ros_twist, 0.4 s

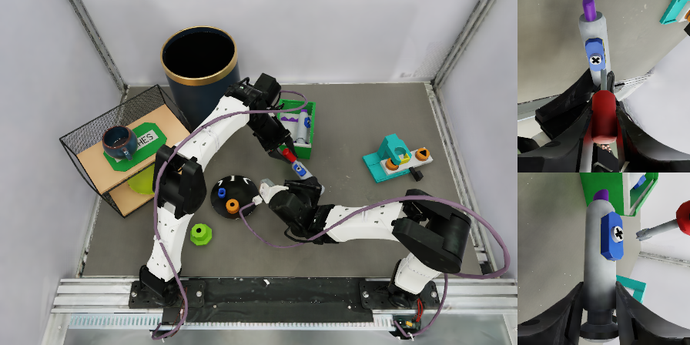R 286 -83 98, 90 -1 -44, 42 -21 88, 32. L 335 -27 169, -5 -51 -86, 43 -78 44, 22. Camera -157 31 965, 48 3 -87, 1 -100 -3

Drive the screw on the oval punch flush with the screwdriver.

right_twist: {linear: {x: -0.001, y: 0.001, z: -0.001}, angular: {x: 0.01, y: 0.01, z: 0.00}}
right_gripper: {position: 0.000}
left_twist: {linear: {x: 0.000, y: -0.001, z: 0.003}, angular: {x: 0.00, y: 0.00, z: 0.00}}
left_gripper: {position: 0.000}
